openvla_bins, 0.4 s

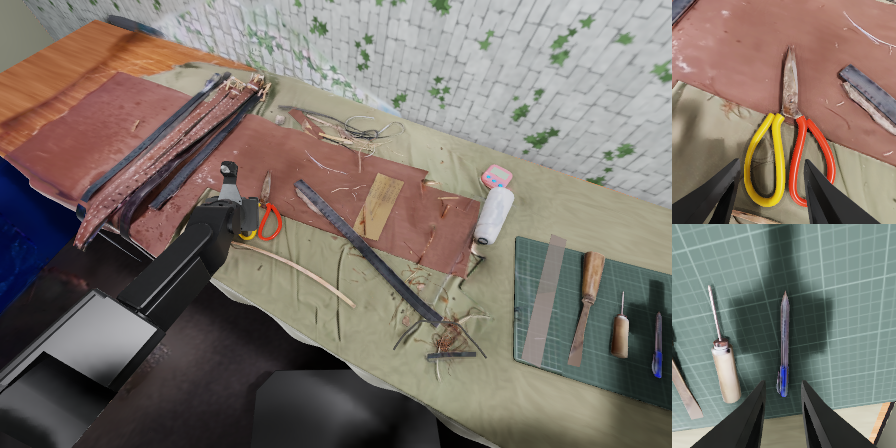R 670 195 552, 0 50 87, 87 42 -25, 27. L -212 -37 694, 1 -20 98, 100 3 0, 48. Base. Camera 665, 0 -50 -86

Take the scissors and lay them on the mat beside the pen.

128 128 128 128 128 128 70 127 140 143 124 128 130 128 128 128 128
